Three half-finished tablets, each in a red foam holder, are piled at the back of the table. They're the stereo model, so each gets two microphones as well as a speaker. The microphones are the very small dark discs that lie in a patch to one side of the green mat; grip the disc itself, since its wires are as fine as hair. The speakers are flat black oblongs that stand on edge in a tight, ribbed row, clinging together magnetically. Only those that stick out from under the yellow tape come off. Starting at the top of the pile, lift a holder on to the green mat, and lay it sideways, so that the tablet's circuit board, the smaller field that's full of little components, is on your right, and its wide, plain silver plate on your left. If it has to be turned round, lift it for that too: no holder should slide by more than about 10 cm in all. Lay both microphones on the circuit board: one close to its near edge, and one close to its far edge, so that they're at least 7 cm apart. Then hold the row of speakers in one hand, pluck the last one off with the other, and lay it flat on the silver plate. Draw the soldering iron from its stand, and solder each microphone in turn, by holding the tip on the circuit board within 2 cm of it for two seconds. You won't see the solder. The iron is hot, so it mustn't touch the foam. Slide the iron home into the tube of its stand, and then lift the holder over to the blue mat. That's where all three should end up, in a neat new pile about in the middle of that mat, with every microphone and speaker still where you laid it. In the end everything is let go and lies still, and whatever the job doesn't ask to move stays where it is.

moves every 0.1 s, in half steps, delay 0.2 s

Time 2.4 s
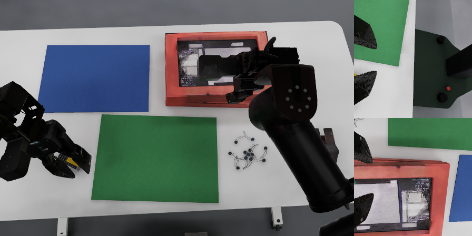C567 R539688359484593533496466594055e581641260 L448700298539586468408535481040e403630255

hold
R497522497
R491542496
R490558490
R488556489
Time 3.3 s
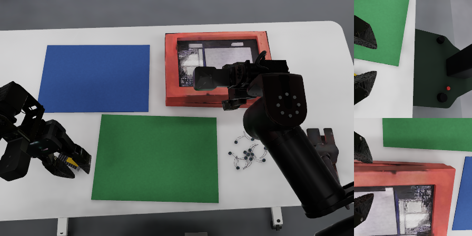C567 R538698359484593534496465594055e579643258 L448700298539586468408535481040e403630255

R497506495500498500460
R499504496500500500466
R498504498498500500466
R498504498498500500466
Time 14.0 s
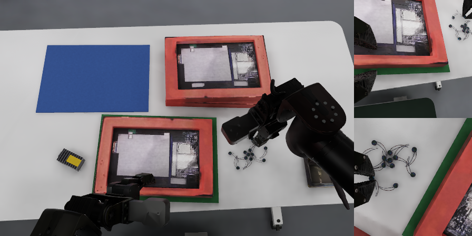C567 R560713329499600501452499587008e603631256 L493709291539587532499535406039e404647220

R502506498
R500506498
R500506498
R500506498
R502506498
R502506498
R500506498
R500506498
R500506498
R500506498
R497482495 L500476500
R492460492 L500452500
R446458474 L461452520494508499500
R407466459 L418468535490516500500
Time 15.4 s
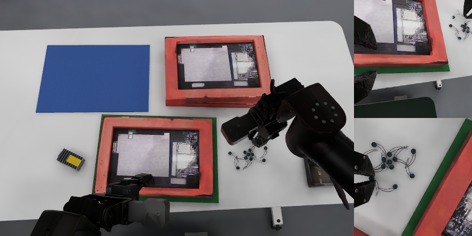C567 R559711327500600499451501587008e603632256 L492706290538587531499534406039e402644221

R374474441 L374478560488516506505
R370480430500494502493 L368484560487516505505
R368482429500494502493e451522518 L360482565487516505507
R370484432e443516526 L361480561485518505500
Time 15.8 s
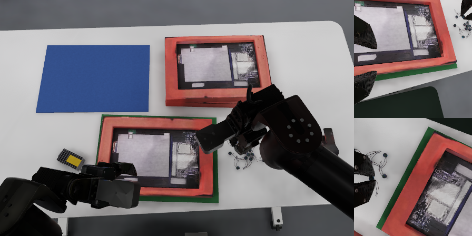C567 R540704318501600501452500588008e598635256 L474701296542589516485524404043e392634225

R382490443502494502493 L363480562485518505505
R393498449502494502493 L367482562487516505500e496480536
R425504461 L369496561487516505500e512498546
R448506474e472494522 L376506558485516503500
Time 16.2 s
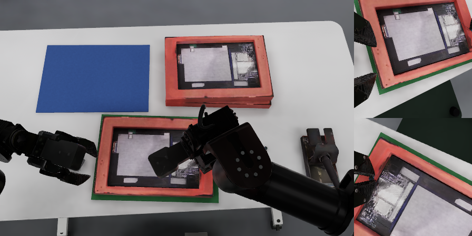C567 R517703305500600501450499587008e588638260 L447699306540592498470511405048e386625231

R479506491e492482525 L397526549487514501500
R493498503 L421542542490510500500
R499496506 L454544524492506500505
L475532519496502501505
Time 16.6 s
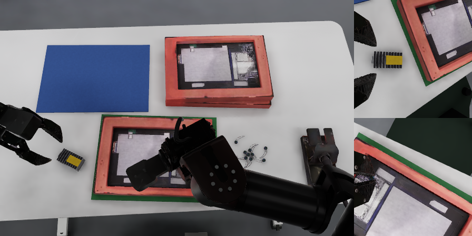C567 R511704302500600500449500586008e583638263 L425704315537592485459502409049e391626242

Re504482517 L492514510
Re504482517 L499504504
R503496507
hold
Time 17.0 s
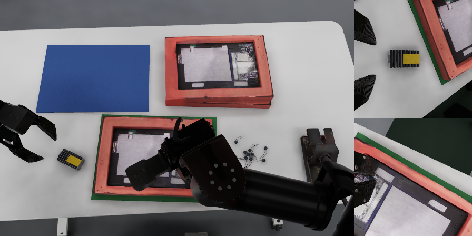C567 R511704302499600500449499586008e583637264 L422708317536592483458500409053e395627248

hold
hold
hold
hold
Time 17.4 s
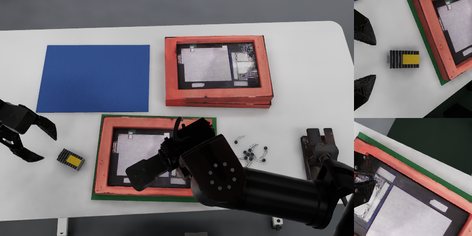C567 R511704302499600501449499586008e584636265 L422708317537592483458500409054e395627248

hold
hold
hold
hold
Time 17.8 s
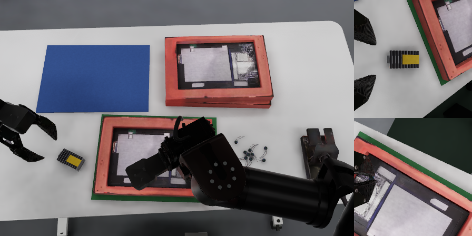C567 R511704303499600501450499586008e583636265 L422708317537592483458500409054e395627248

R497514497
R493526496
R493526494
R495518495e497490512
R497512497e501486515
R503508503
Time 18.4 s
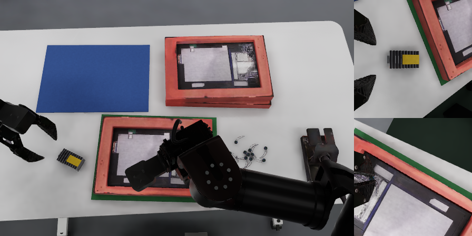C567 R509708302499600500450499586008e583637265 L422708317537592483458500409054e395627248

R502504502500500500515
R502504498500500500515
R500502500500500500513
R500502498500500500506
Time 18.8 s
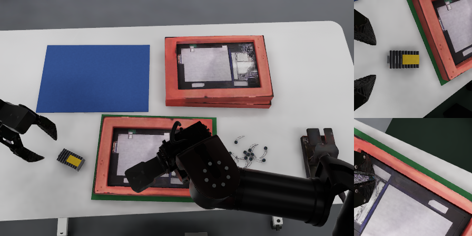C567 R510709302499600501450499586016e583635266 L422708317537592483458500409054e395627248

hold
hold
hold
hold
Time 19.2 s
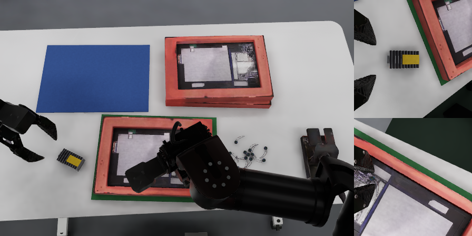C567 R510709302499600501450499586021e584635266 L422708317537592483458500409054e395627248

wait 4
R502476502
R502454502
R543456528
R583470549e569454503
R618480568502508498500e585448495
R621480572502508498500
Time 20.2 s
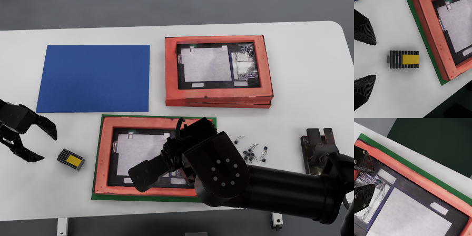C567 R520703305499600499449500586021e591630266 L422708317537592483458500409054e395627248

R609494563502506500500
R597504559502506500500
R567510540
R545510527
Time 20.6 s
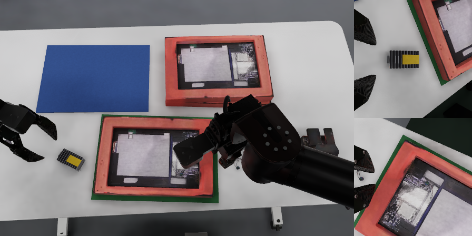C567 R538703315499600500450500587021e602624264 L422708317537592483458500409054e395627248

R518504512
R508498510
R500494508
R498494508
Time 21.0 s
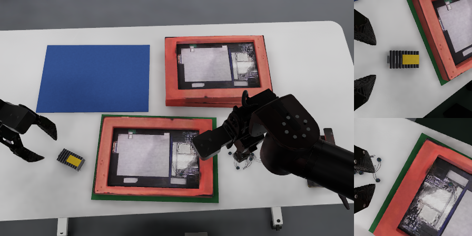C567 R544705317500600500451500587021e605623262 L422708317537592483458500409054e395627248

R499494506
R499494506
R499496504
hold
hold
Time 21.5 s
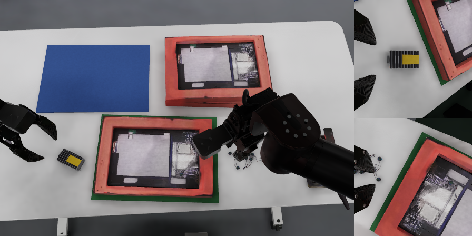C567 R544704318500600500452500588021e605623262 L422708317537592483458500409054e395627248

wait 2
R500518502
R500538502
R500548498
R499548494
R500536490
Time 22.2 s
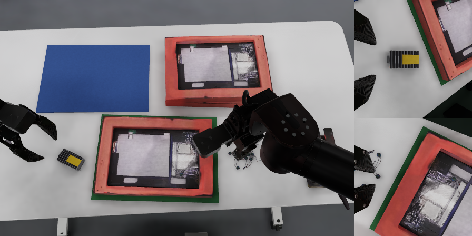C567 R543710320499600501453498588021e604624262 L422708317537592483458500409054e395627248

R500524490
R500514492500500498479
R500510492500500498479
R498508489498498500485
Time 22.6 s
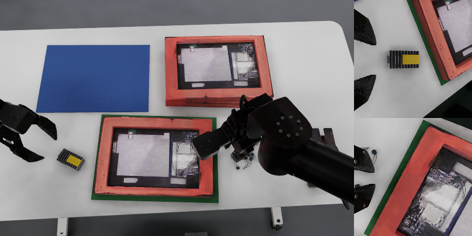C567 R544713320499600502453498588009e603626262 L422708317537592483458500409054e395627248

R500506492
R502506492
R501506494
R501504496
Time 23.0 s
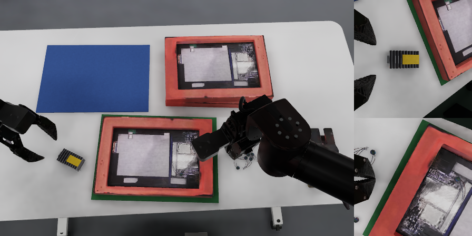C567 R543713319499600501453498588000e603626262 L422708317537592483458500409054e395627248

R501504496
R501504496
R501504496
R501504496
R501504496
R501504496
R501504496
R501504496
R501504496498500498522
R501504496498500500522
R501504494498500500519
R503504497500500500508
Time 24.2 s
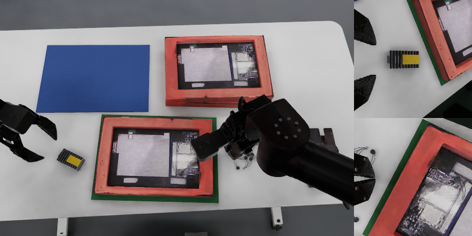C567 R543713319499600501452499588014e603626262 L422708317537592483458500409054e395627248

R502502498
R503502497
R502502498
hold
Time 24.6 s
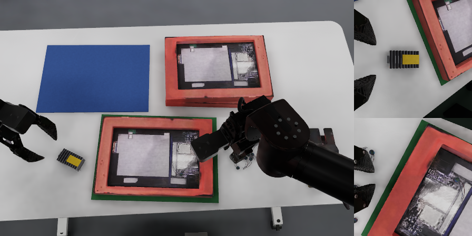C567 R543713319499600501452499588021e603626262 L422708317537592483458500409054e395627248

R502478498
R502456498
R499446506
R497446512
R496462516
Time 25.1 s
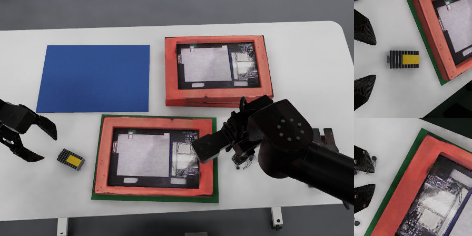C567 R544708317500600499452501588021e604624262 L422708317537592483458500409054e395627248

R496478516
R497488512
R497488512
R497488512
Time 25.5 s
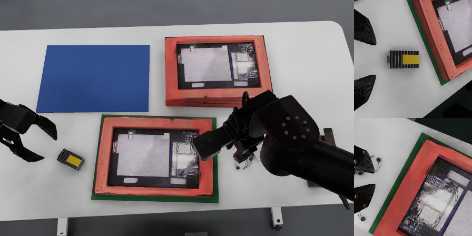C567 R544706317500600500452500588021e605623262 L422708317537592483458500409054e395627248

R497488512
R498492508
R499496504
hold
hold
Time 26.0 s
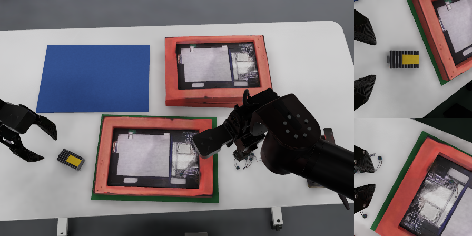C567 R544705318499600501452499588021e606622261 L422708317537592483458500409054e395627248

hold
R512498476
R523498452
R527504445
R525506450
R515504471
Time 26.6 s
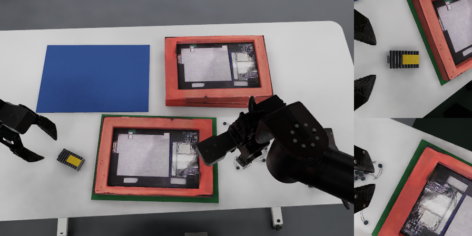C567 R547704311499600501452499588021e610622258 L422708317537592483458500409054e395627248

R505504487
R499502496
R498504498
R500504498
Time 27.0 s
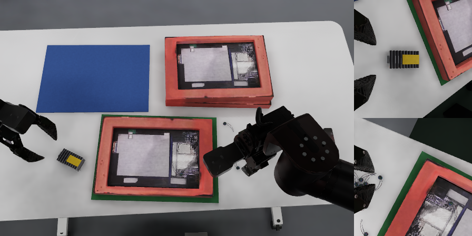C567 R549704309499600501452499588021e612621255 L422708317537592483458500409054e395627248

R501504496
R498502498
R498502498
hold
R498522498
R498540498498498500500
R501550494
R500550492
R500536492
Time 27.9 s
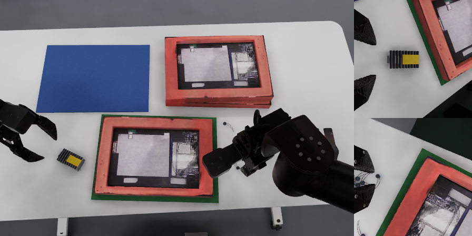C567 R548709309499600501452499588021e611623255 L422708317537592483458500409054e395627248

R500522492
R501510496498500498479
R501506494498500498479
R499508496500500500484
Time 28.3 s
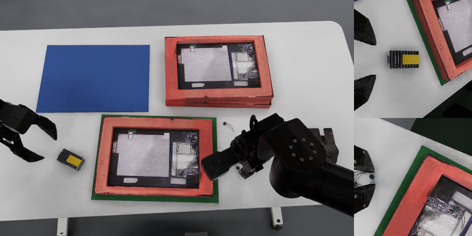C567 R548713309500600500452499588017e610624255 L422708317537592483458500409054e395627248

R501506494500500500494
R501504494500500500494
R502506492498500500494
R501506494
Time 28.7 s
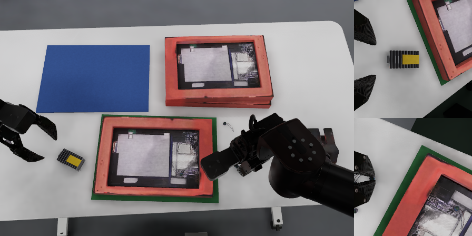C567 R548713309500600501452499588007e610624256 L422708317537592483458500409054e395627248

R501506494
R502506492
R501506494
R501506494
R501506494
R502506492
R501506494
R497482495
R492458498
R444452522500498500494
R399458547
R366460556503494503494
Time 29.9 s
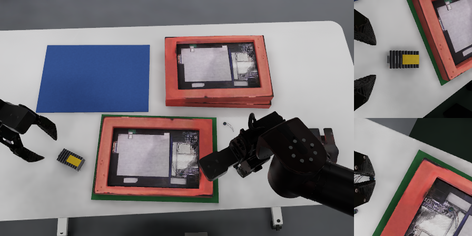C567 R542707311501600499452501588007e604625261 L422708317537592483458500409054e395627248

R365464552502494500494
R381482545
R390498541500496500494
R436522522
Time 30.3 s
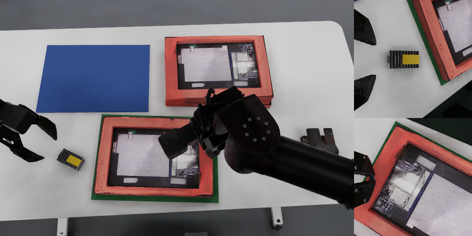C567 R520701320499600501450499587007e590627270 L422708317537592483458500409054e395627248

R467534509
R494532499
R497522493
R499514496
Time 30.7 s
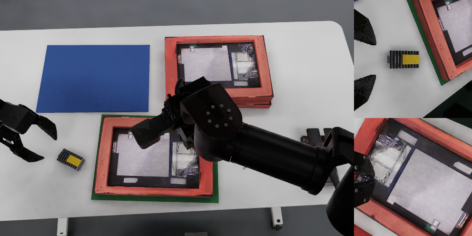C567 R511706324500600501450499586007e578628274 L422708317537592483458500409054e395627248

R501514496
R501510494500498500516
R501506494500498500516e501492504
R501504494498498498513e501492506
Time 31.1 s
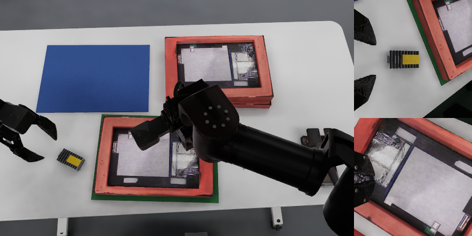C567 R511708323499600501449499586013e578628274 L422708317537592483458500409054e395627248

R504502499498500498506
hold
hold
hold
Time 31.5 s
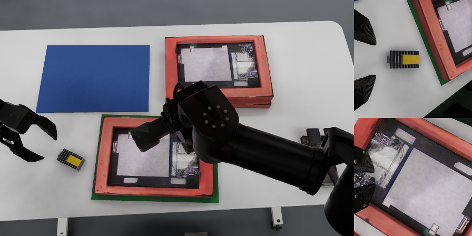C567 R511708323500600500449500586022e578627275 L422708317537592483458500409054e395627248

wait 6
R500476502
R498454502
R454456494502516517505
R413472487500532535505
R385486472498540545510
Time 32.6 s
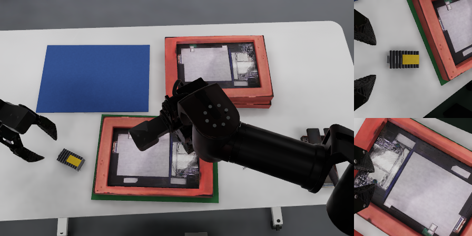C567 R506702322493600500456497590024e577630273 L422708317537592483458500409054e395627248

R379490471498542547507
R374492466495542548511
R376490466495544548508
R378492467495544548511
